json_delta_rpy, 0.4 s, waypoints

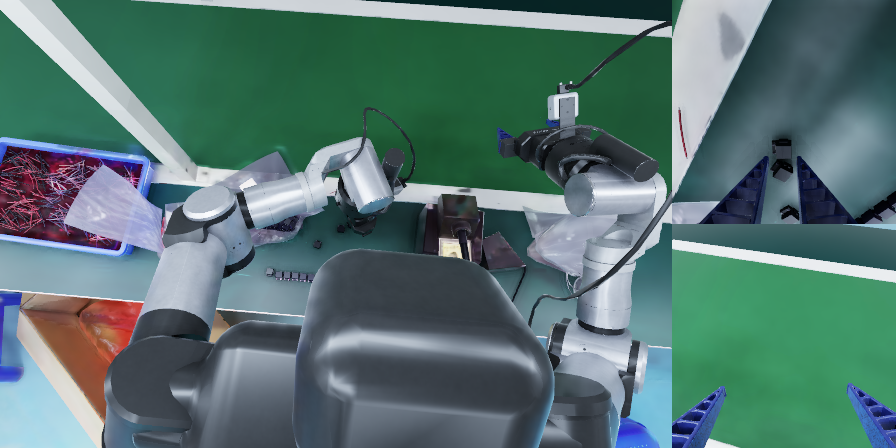R 541 -326 208, 78 20 -59, 26 -97 2, 103. L 357 12 30, 0 -1 -100, -84 -55 0, 27. Camera 81 28 972, 27 2 -96, 9 -100 0

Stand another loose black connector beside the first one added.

{"left": {"position": {"x": 0.4, "y": 1.6, "z": -5.3}, "rotation": {"roll": 0.2, "pitch": 0.0, "yaw": 0.1}, "grip": 0.25}}
